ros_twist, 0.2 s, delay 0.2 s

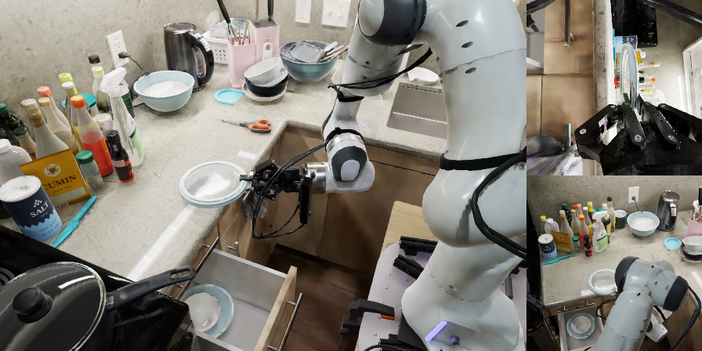R 518 -153 40, 90 44 -3, 4 -1 100, 17. Camera 167 482 674, 32 -69 -65, -91 -42 0

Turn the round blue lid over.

twist: {linear: {x: 0.000, y: -0.002, z: -0.025}, angular: {x: 0.00, y: 0.00, z: 0.00}}
gripper: {position: 0.000}
